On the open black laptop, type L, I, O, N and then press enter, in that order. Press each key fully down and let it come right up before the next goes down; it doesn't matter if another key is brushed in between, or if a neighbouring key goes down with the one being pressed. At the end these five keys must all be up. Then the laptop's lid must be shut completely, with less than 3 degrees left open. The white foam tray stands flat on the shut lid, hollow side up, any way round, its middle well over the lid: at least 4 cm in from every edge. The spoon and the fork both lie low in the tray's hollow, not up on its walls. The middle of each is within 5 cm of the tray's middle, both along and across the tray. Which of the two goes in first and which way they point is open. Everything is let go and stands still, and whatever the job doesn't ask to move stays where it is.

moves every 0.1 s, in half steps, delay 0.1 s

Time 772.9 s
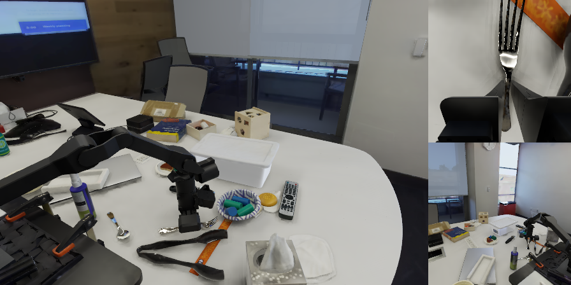C526 R474650406500600500515500401006

R500480500
R500482500
R500476500
R498476499
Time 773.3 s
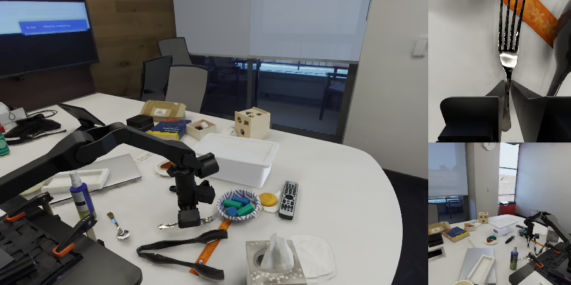C526 R474645406500600500515500401006

R500472500
R498472499
R500478500
R498490499
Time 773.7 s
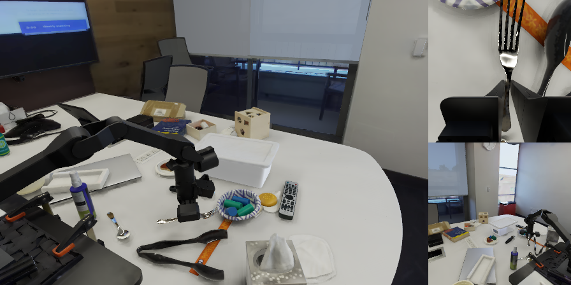C526 R474640406500600500515500401006

hold
hold
hold
hold
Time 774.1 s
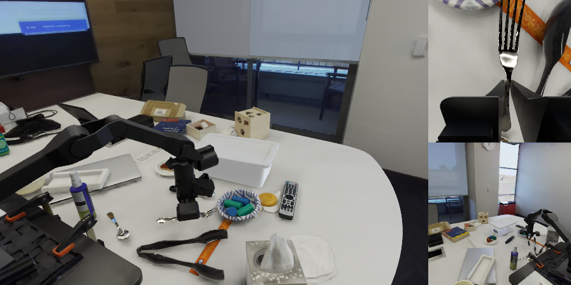C526 R473640407500600500515500401006

hold
R496500509
R478500534
R454496565
R424494596502502501494
R399494616
R372492629
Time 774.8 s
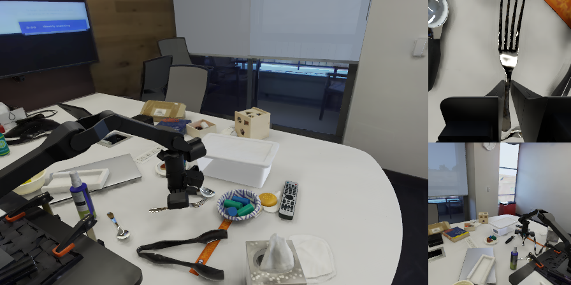C526 R457639426500600500514500401006

R346492634501502503494
R324490631
R302490620504504502494
R290490602
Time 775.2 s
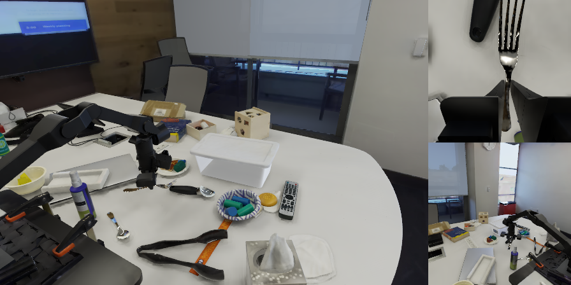C526 R421637451500600501513501401006

R282490584501504503494
R283492561
R291490540501502503494
R308494521
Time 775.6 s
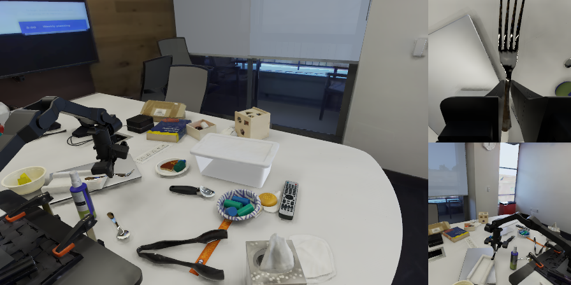C526 R384636462500600501511501401006

R333492508501504503494
R363494496
R399496493
R442498494
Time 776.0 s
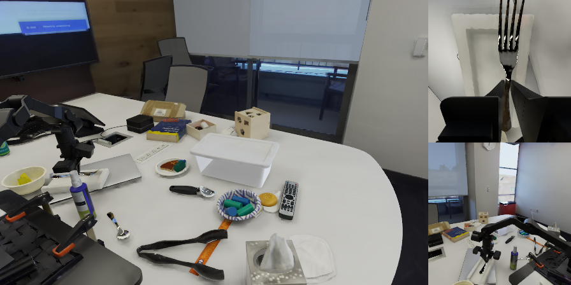C526 R354635462499600501510501401006

R477498497
hold
hold
hold
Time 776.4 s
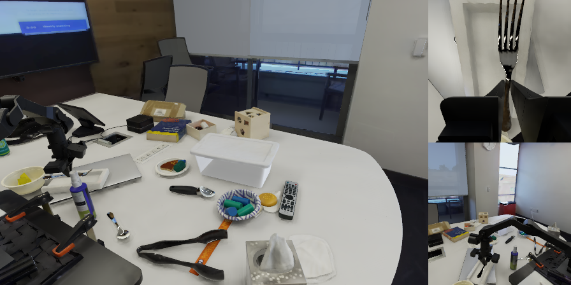C526 R352635462499600501510501401006

hold
R500512500
R499522502
R501526503
R500526504
R500524504
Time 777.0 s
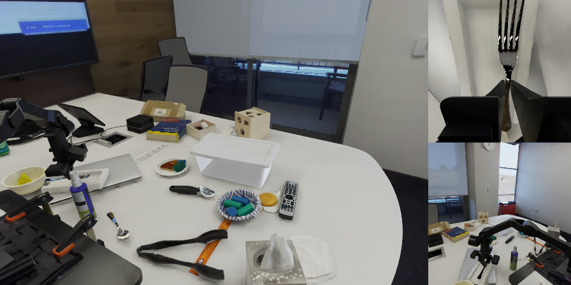C526 R352640462499600501510501400006

R501522503
R501518503
R501514503
R500514500
